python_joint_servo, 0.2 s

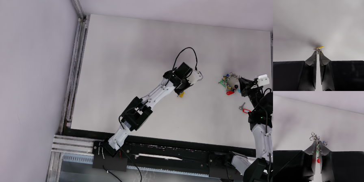R joints -12 74 42 17 -31 -7, 401 -304 206, 91 34 -23, 35 -94 -1, 1. L joints -38 126 101 -42 20 16, 355 -35 64, 9 -52 -85, -86 -47 20, 3. Camera 11 173 1369, 23 3 -97, 11 -99 0
right.servo_j([-0.205, 1.294, 0.734, 0.290, -0.540, -0.123])
right.gripper.move(0.001)
left.servo_j([-0.669, 2.195, 1.766, -0.726, 0.352, 0.274])
left.gripper.move(0.003)

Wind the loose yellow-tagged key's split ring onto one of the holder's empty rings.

right.servo_j([-0.217, 1.285, 0.774, 0.235, -0.579, -0.135])
right.gripper.move(0.000)
left.servo_j([-0.684, 2.093, 1.711, -0.755, 0.268, 0.166])
left.gripper.move(0.000)
